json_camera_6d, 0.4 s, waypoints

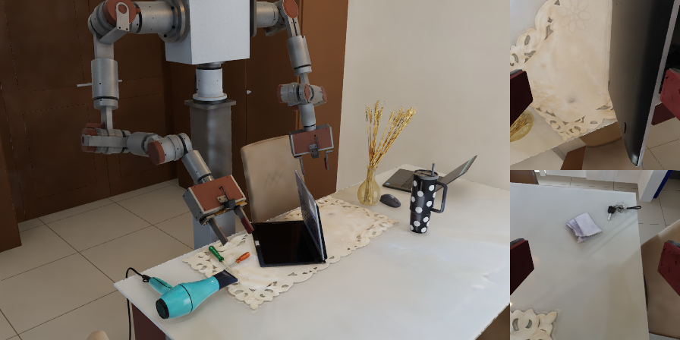R -48 168 1215, 52 81 -28, -70 22 -68, 84. L 226 -5 1744, 17 92 36, -98 21 -6, 84. Base. Camera 882, 0 -94 -34
{"right": {"position": [-0.048, 0.168, 1.215], "rotation": [0.487, -0.547, -0.681, -0.702, 0.218, -0.678], "gripper": 0.084}, "left": {"position": [0.226, -0.005, 1.744], "rotation": [0.128, 0.337, -0.933, -0.976, 0.208, -0.059], "gripper": 0.084}, "base": [0.000, 0.000, 0.000]}

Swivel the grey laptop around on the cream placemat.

{"right": {"position": [-0.049, 0.168, 1.215], "rotation": [0.487, -0.547, -0.681, -0.702, 0.218, -0.678], "gripper": 0.084}, "left": {"position": [0.179, 0.011, 1.718], "rotation": [0.125, 0.332, -0.935, -0.978, 0.202, -0.060], "gripper": 0.084}, "base": [0.000, 0.000, 0.000]}
